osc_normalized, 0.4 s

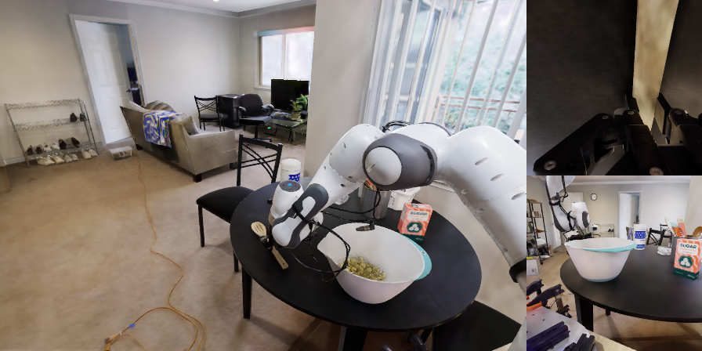R 674 246 15, 28 4 -96, -13 99 0, 21. Camera -98 523 706, 87 -26 -41, -29 -96 1

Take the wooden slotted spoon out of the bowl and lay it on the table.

[0.001, 0.002, -0.002, 0.000, 0.000, 0.000, 0.99]
